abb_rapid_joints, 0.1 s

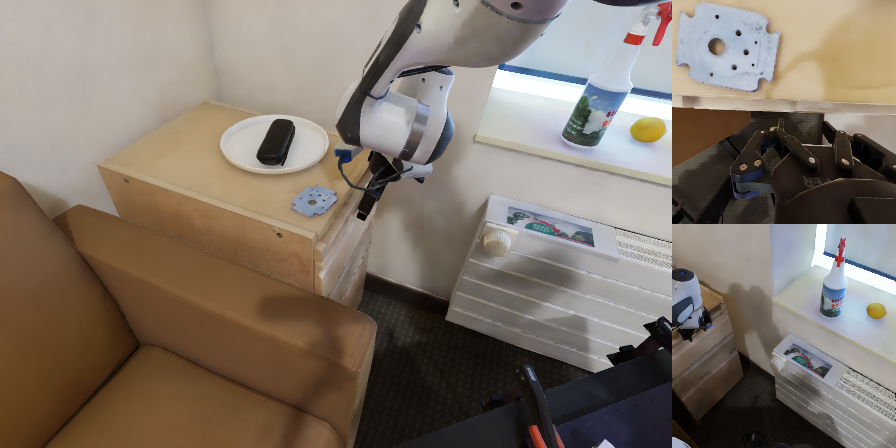R joints 26 59 -10 -94 48 159 103, 655 177 -57, 16 17 -97, 79 -61 2, 70. Camera 45 432 492, 70 -21 -68, -24 -97 5
MoveAbsJ [25.5,58.9,-10.2,-94.4,47.9,158.7,102.5], vmax, fine, tool0;
g_MoveTo 70.2;

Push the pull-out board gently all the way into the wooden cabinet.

MoveAbsJ [26.0,59.7,-10.6,-92.9,47.5,158.1,103.6], vmax, fine, tool0;
g_MoveTo 70.9;
